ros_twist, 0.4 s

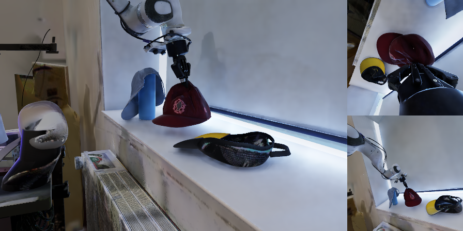R 663 40 162, 17 -18 -97, 74 67 0, 6. Camera 207 -916 250, 39 90 -19, 92 -39 1

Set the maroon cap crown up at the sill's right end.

twist: {linear: {x: 0.005, y: -0.260, z: 0.066}, angular: {x: -0.03, y: -0.01, z: -0.07}}
gripper: {position: 0.000}
